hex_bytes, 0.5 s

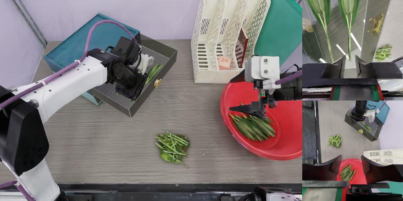R 204 410 255, -79 55 27, 10 -33 94, 71. L -73 599 366, 29 91 29, 84 -9 -54, 30. Camera 707, -1 86 50, 100 2 0

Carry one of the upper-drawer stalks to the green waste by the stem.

7F58017FE7FF7EF7FF2B38018047FE800800800AB8
